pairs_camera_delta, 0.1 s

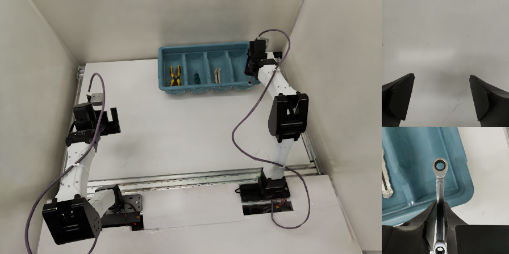R 288 -264 1063, 19 -32 93, 97 20 -13, 11. L -349 -6 932, -7 -32 95, 99 -10 4, 84. Camera 979, -1 -47 -88

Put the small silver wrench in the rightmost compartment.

R: position x=-19 y=-60 z=+38 rotation rx=+0.3 ry=-7.4 rz=-12.9 grip=-11 | L: rotation rx=-0.1 ry=+0.0 rz=+0.0 grip=+1
